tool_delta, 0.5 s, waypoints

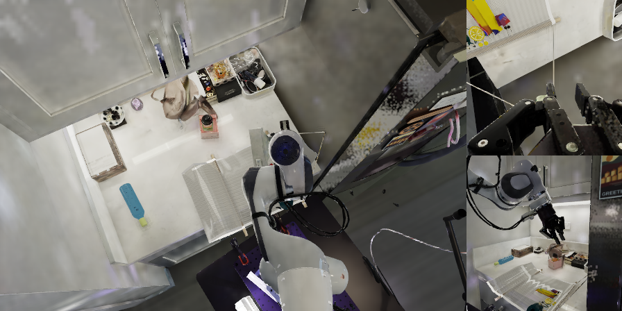R 178 1097 444, 16 89 43, -14 -42 90, 28. Camera 1379, 0 94 34, 100 0 0

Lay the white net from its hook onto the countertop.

R538485438498497503499
